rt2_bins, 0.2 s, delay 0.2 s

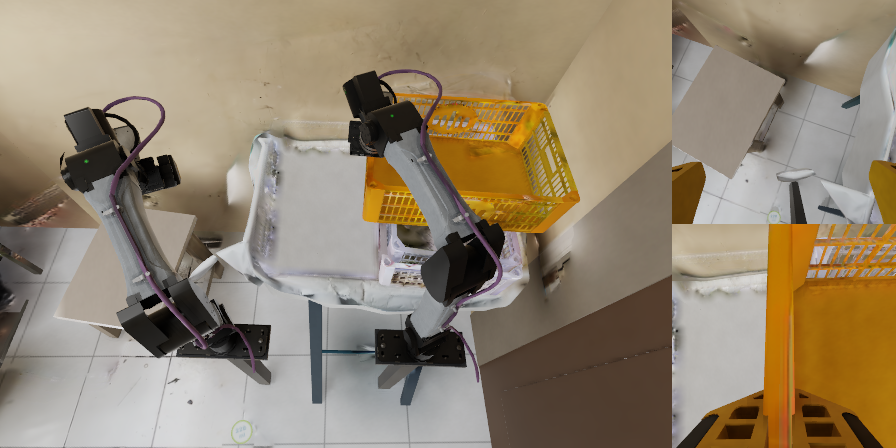R 379 -95 288, 59 -4 -80, -7 -100 0, 6. L 257 376 287, 51 21 -83, 37 -93 -1, 93. Camera -192 -23 933, 49 0 -87, 3 -100 2

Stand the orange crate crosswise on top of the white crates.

0 128 128 126 129 128 128 255 128 128 128 128 128 128 1
